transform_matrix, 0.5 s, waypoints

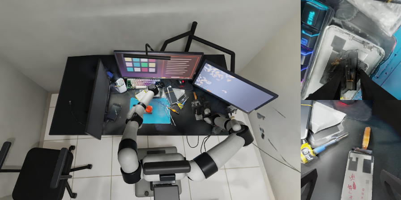R 423 -322 99, 69 16 -71, 24 -97 1, 89. L 573 13 23, 9 -13 -99, -91 -41 -3, 25. Camera 15 57 1248, 38 -1 -93, -5 -100 -1
right matrix: 0.684 0.241 0.688 0.423 0.180 -0.970 0.162 -0.322 0.707 0.013 -0.707 0.099; gripper: 0.089
left matrix: 0.399 -0.912 0.093 0.573 -0.903 -0.409 -0.134 0.013 0.160 -0.031 -0.987 0.023; gripper: 0.025

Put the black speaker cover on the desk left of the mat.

right matrix: 0.682 0.247 0.689 0.422 0.183 -0.969 0.166 -0.321 0.709 0.012 -0.705 0.098; gripper: 0.090
left matrix: 0.397 -0.914 0.090 0.573 -0.903 -0.406 -0.139 0.011 0.163 -0.026 -0.986 0.021; gripper: 0.009
